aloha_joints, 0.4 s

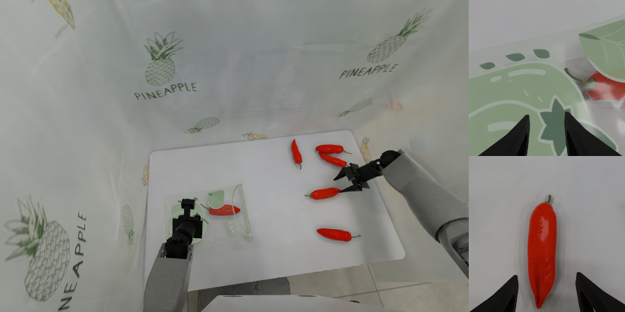R joints -21 -37 32 46 12 34 74, 500 -371 82, -13 60 -79, 98 22 1, 51. L joints -28 5 -3 -98 2 30 0, 372 212 82, 63 -4 -77, -8 -100 0, 31. Torso joints -65. Base. Camera 162 58 964, 47 0 -88, 0 -100 0
[-0.493, 0.085, -0.055, -1.707, 0.039, 0.525, 0.005, 0.34, -0.363, -0.640, 0.558, 0.803, 0.209, 0.586, 1.284, 0.57, -0.065, 0.000, 0.000, 0.000]

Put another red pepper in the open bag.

[-0.492, 0.091, -0.056, -1.707, 0.040, 0.540, 0.012, 0.34, -0.363, -0.636, 0.561, 0.799, 0.215, 0.596, 1.283, 0.68, -0.065, 0.000, 0.000, 0.000]
